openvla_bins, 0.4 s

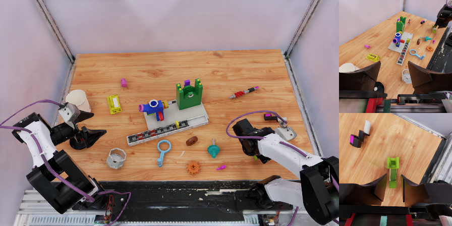R 387 146 950, 72 4 70, 43 77 -48, 40. L -260 35 853, 77 -43 47, 63 65 -42, 85. Camera 955, -4 -51 -86

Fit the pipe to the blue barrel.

133 130 136 127 128 128 119 128 128 128 128 128 128 255
